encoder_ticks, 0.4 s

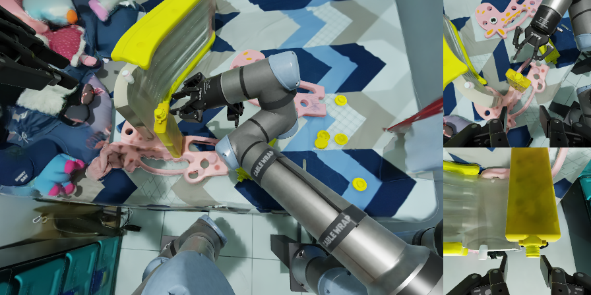R joints -48 -105 -102 -11 132 153, 474 233 353, 0 89 -46, -100 0 1, 48. L joints -45 -86 -57 -132 73 101, 406 352 564, 16 -26 -95, -83 -55 1, 48. Camera 208 76 810, 30 4 -95, 5 -100 -3
1498,857,886,1919,3547,3788,48,1532,1072,1402,551,2879,3199,48

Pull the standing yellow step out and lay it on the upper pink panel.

1513,869,867,1946,3554,3810,48,1532,1072,1402,551,2879,3199,48
